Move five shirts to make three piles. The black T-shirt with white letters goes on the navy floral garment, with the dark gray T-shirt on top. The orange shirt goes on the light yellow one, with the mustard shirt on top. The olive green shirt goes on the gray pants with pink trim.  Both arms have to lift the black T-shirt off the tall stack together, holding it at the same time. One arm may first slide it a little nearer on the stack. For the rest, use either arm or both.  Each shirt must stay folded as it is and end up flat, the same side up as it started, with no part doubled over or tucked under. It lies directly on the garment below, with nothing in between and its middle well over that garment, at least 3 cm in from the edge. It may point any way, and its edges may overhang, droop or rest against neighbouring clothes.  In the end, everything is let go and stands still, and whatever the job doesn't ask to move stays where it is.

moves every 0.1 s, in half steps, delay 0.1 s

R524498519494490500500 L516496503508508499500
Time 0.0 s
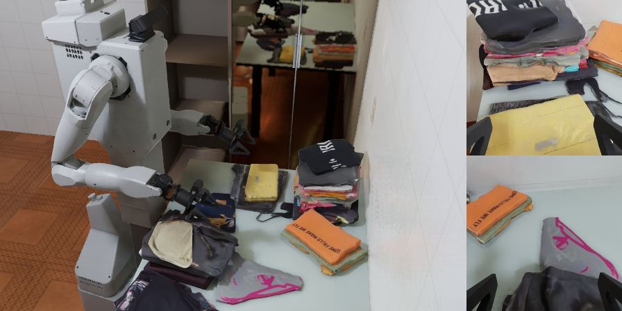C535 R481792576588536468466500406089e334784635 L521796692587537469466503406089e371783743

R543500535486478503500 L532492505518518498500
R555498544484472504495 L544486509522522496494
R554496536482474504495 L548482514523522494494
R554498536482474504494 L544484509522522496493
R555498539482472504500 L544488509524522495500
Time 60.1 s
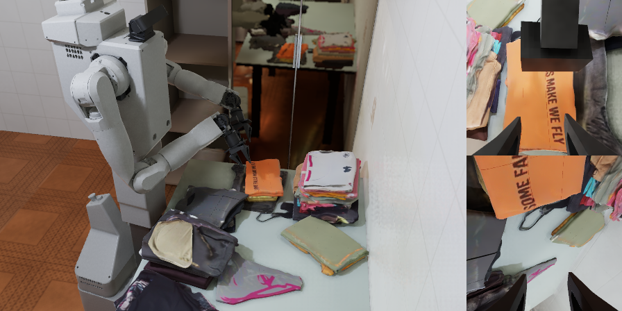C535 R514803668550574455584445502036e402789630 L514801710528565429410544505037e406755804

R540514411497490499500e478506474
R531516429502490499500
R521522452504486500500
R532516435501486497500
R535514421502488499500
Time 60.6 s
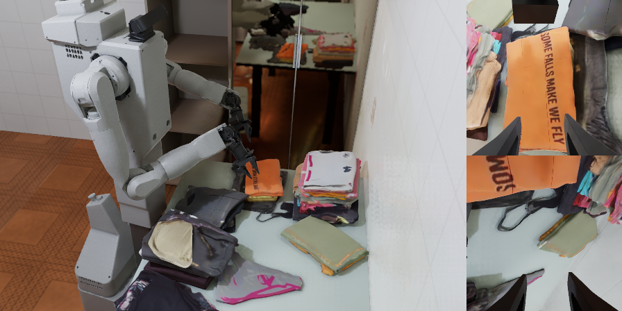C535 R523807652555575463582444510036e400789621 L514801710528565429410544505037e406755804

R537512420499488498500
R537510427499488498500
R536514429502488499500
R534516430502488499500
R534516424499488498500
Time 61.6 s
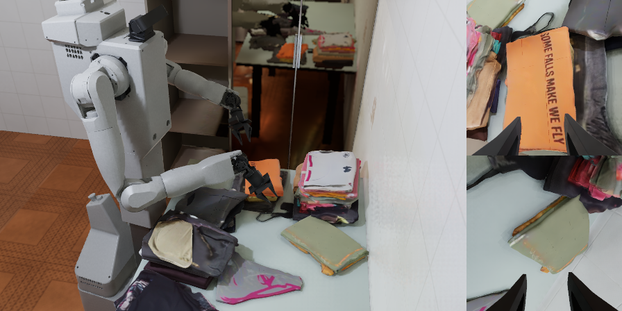C535 R541814620564575483577441525036e403786600 L514801710528565429410544505037e406755804

R535512427499488498500
R535512427501486497500
R535512427502488499500
R536512423502488499500
R536510425501488497500
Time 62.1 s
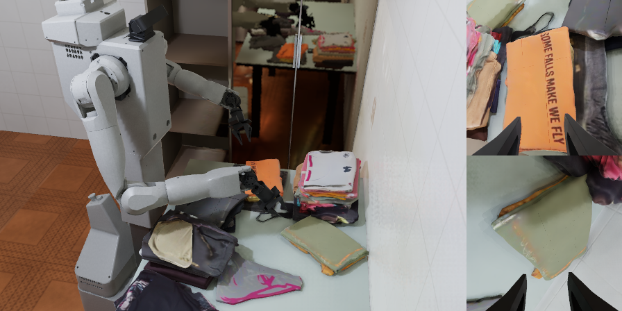C535 R550818605566575493573439532036e407783591 L514801710528565429410544505037e406755804

R533510428501488497500
R531510433500490500496
R530510436500490500500
R530506442502492499500
R527504445502492499500
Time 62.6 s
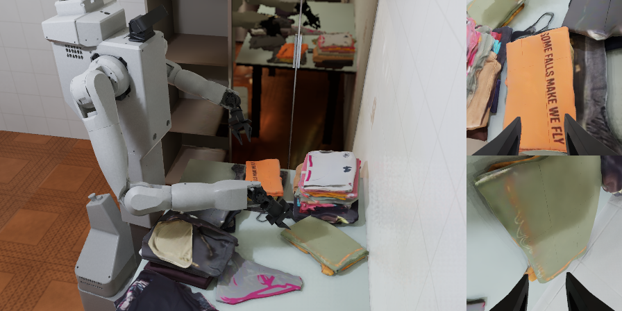C535 R558822591567574502568438538033e413778584 L514801710528565429410544505037e406755804

R524504449502492499500
R521504452499492498500
R513500465
R510498471500498500500
R511500472502496499500
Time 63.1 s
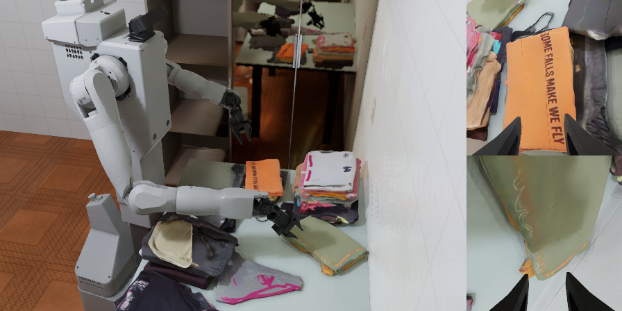C535 R563824582567574507566437541033e418774581 L514801710528565429410544505037e406755804

R511500479
R511500477
R508500480500496500500
R508498480
R507496485
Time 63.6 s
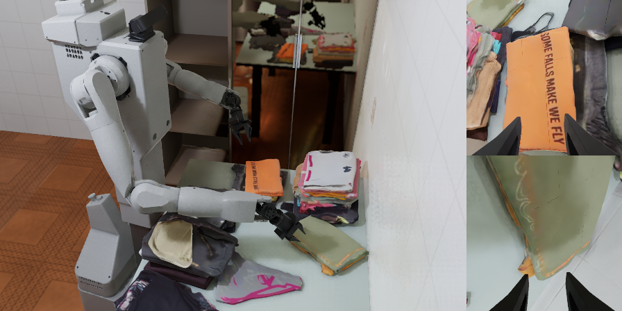C535 R565825578567574510565436542033e421772580 L514801710528565429410544505037e406755804

R507498485
R506500483499496498500
R503500486
R503496486
R501498487
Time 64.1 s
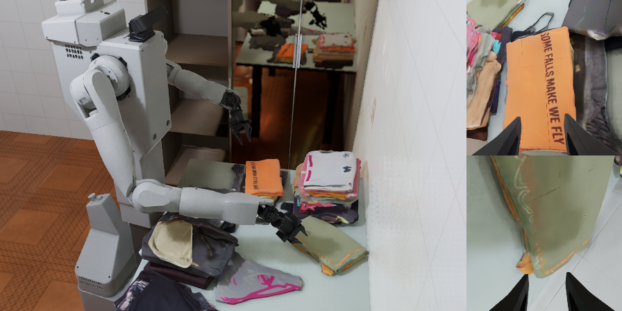C535 R567824576567573511563436543033e422771579 L514801710528565429410544505037e406755804

R503498490
R502498493
R500498496
R500498496
R500498496
R500498496
R499498496
R499500496
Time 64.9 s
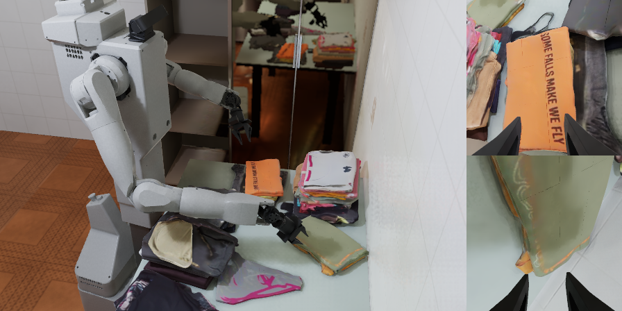C535 R567824575567573511563436543033e423770579 L514801710528565429410544505037e406755804

hold
hold
hold
R507512502
R515528501
R518534502
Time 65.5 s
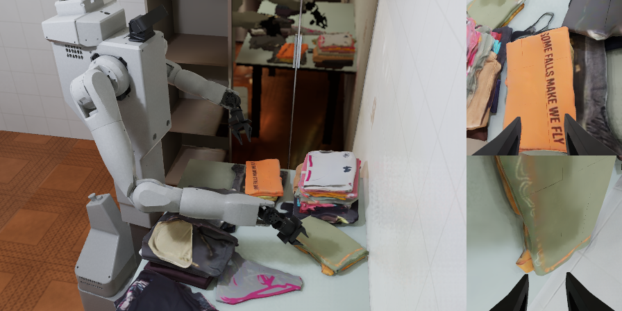C535 R567826573567573510563436543033e423770579 L514801710528565429410544505037e406755804

R521528511502502499500
R520522514
R519518512
R518516508
R515518505500502500500
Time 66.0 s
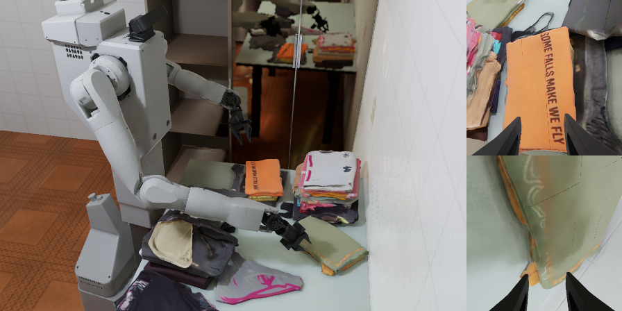C535 R571833574567573511563435543033e429768582 L514801710528565429410544505037e406755804

R515520505
R516520509
R515520512
R517520511499502498500
R517524511
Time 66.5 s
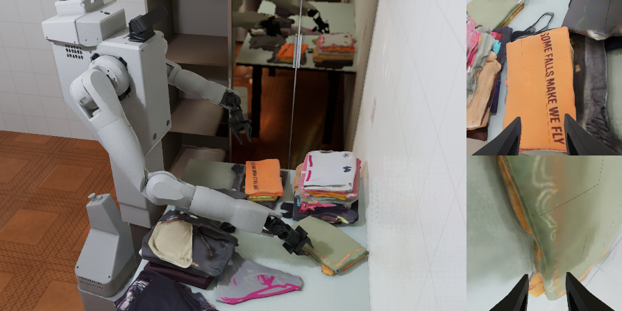C535 R574839574568573510564436542033e434766585 L514801710528565429410544505037e406755804

R516528513
R513522512
R512512510
R505508509
R502506510
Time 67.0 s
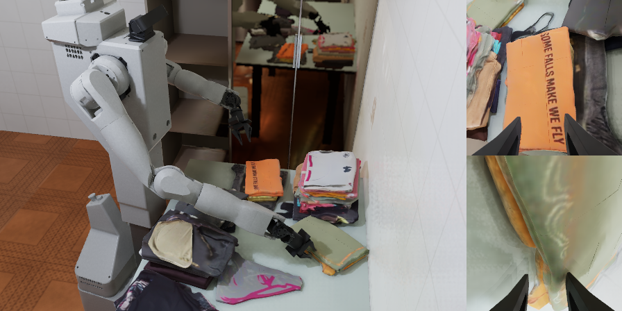C535 R577843574568572509563435542033e440763589 L514801710528565429410544505037e406755804

R501500508502500499467
R501502508502500499467
R501504508501500502477
R499504509501500502478
R498504507501500502478
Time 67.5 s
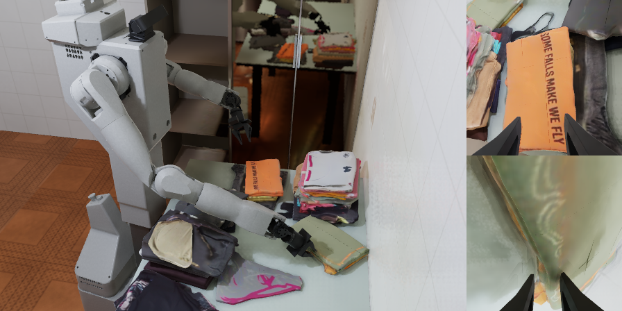C535 R578842574569572509563435542023e440763589 L514801710528565429410544505037e406755804

R496480506
R493458505
R489448500
R488444490501500497480
R492462479499502496481
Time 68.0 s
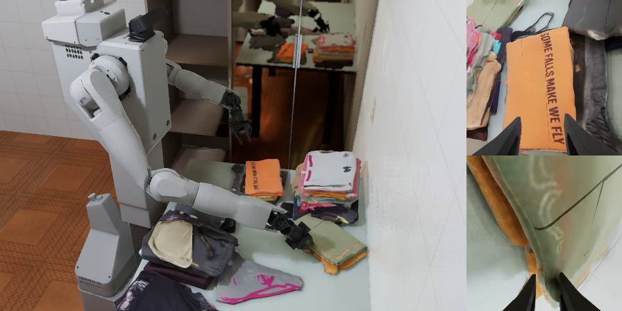C535 R576836579567574510564436543020e436766588 L514801710528565429410544505037e406755804

R498484482499502496481
R501494487
R503494490
R503492490
R503492490
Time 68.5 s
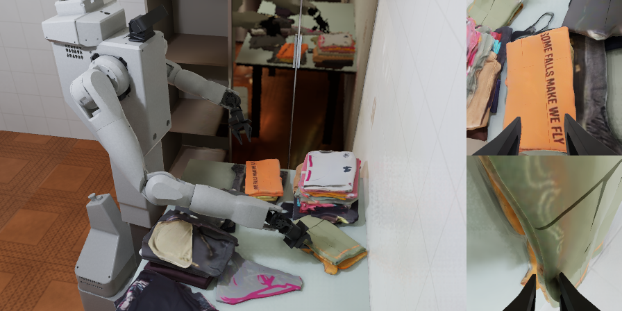C535 R574835577567574509564436543020e433767585 L514801710528565429410544505037e406755804

R504494492
R502494495
R500498496
R500498496
hold
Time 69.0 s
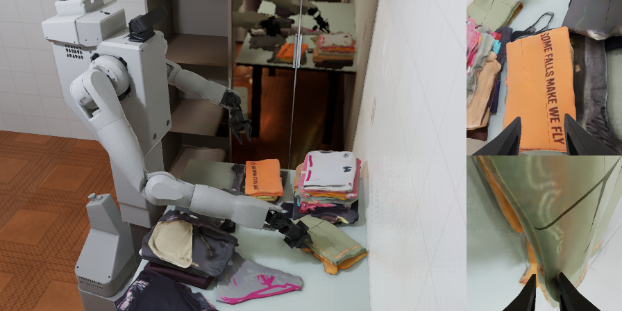C535 R574834577568573509564436542020e433767585 L514801710528565429410544505037e406755804

hold
hold
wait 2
R492482495
R481464490
R468452478
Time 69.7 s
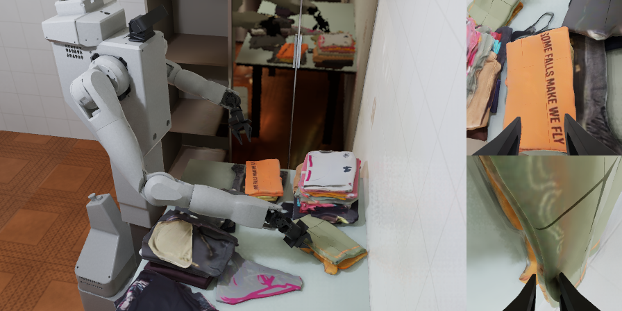C535 R574832576568573509564436542019e431768584 L514801710528565429410544505037e406755804

R458454467
R466468472
R462484465
R453494460501496502490
R449494459
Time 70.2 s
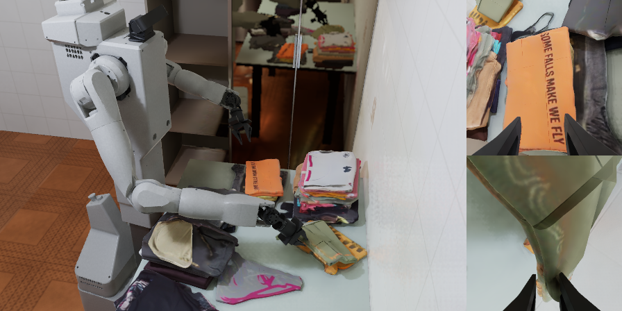C535 R566821568568573508564436542019e422770576 L514801710528565429410544505038e406755804

R449500442
R447504436
R450504444
R451502448501496502490
R451502448
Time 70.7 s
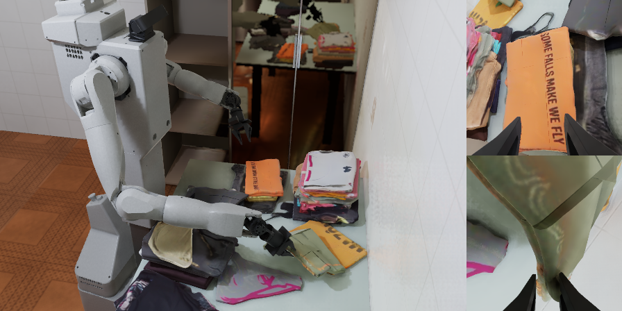C535 R553822554567574509564437543019e410770568 L514801710528565429410544505038e406755804

R453500447
R452502445 L506502487500498500500
R450504446502498499490 L510506475500494500500
R454504451e461486463 L512504470500494500500
R454508451e464484466 L522502456499490498500
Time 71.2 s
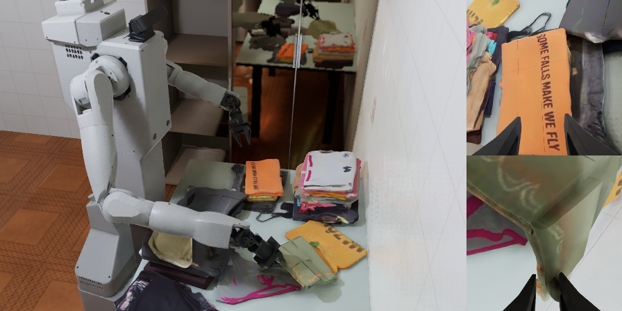C535 R542822541567574511563436543019e401769560 L513803707527566430409541504038e407757803

R456508450498498501490 L528506438499486498500
R463512463 L526506433497488499500
R471516472 L527504435497488499500
R472524476501498502490 L534506436497486499500
R473526478 L535504434497486499500
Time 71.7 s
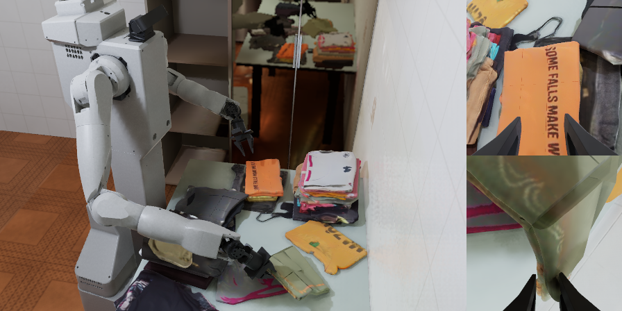C535 R534823530567573511563436544019e394766554 L518806693533567433409541496038e412766794

R478530480 L531504429498486501500
R481536488 L532506431498484501500
R485536493 L533504433497486499500
R486536497 L530506431497486499500
R487538500e500496496 L529508429498486501500
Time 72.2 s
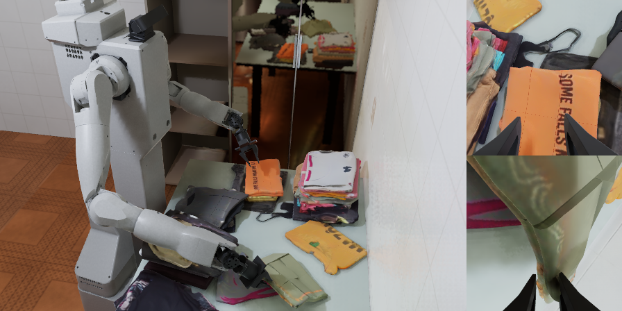C535 R530829525567573511563436544019e393765553 L524810677539567438409539485038e418776779

R490536502e503496497 L529506429496486501500
R491530499 L529504428496486500500
R494522496 L529506428497486499500
R499516498 L527508428498486501500
R498510501502500499515 L527508428498486501500
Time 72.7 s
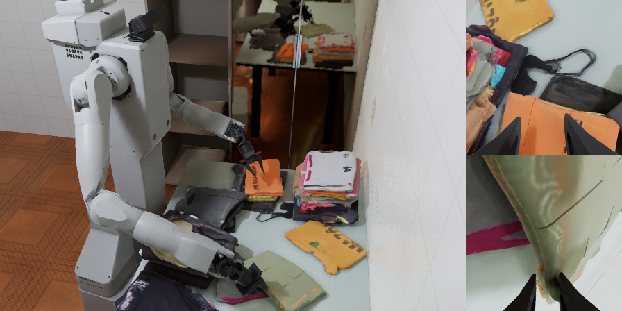C535 R527837525566574512563436545019e393765553 L530814661546568442411538474038e422785762

R497502503502498499515 L529506428498486501500
R495500504501498502513 L527506428498486501500
R487492499 L526506426496486501500
R479486495 L527508424496486501500
R478478491 L526510426498488501500
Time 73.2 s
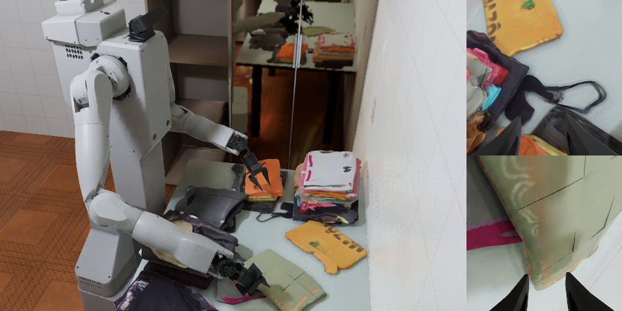C535 R527835525567573512562436545032e392765552 L536818644551568448414536463038e425790743

R477472489 L524508425498488501500
R476464494 L525506425498486501500e500506396
R483462500 L521504435499488503500e494504402
R491462499e479480478 L514504433497490503500
R492466501e484480478 L516504439496490501500
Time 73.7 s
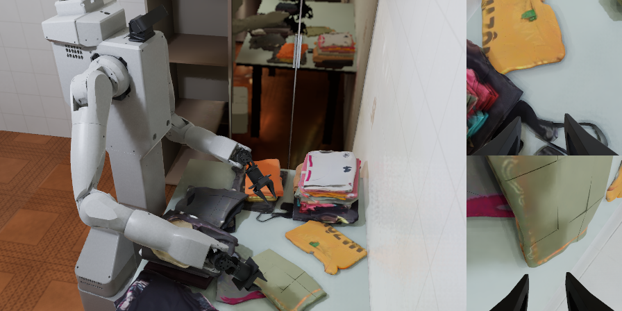C535 R524825522567573512562435544032e386762548 L540822628555569453418535455038e426792723

R493466498 L519504448498490501500
R496468500 L517504453500490500500
R498474501 L516502456500492500500
R496482501 L513500459498494501500
R494494502 L509498473
